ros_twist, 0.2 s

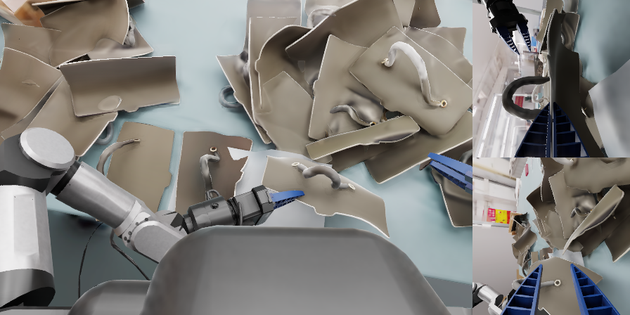R 291 -388 241, 61 62 -50, -16 -53 -84, 39. L 235 -124 182, 34 -92 -19, -23 12 -97, 2. Camera 130 1 893, 25 0 -97, 2 -100 0

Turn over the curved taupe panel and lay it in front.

right_twist: {linear: {x: 0.000, y: 0.000, z: 0.000}, angular: {x: 0.00, y: 0.00, z: 0.00}}
right_gripper: {position: 0.040}
left_twist: {linear: {x: -0.032, y: -0.007, z: -0.164}, angular: {x: 0.02, y: -0.27, z: -0.08}}
left_gripper: {position: 0.000}
